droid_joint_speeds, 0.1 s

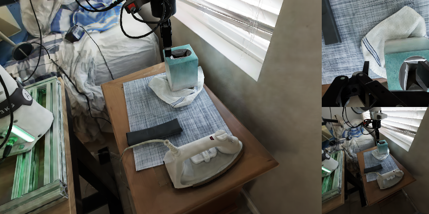R joints 9 13 -4 -135 -7 144 33, 491 27 206, -6 -8 -99, 37 92 -10, 74. Camera 280 -498 542, 19 65 -73, 90 -41 -13

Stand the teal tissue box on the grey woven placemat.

[0.20, 0.24, 0.02, 0.36, -0.23, -0.15, 0.17, 0.30]
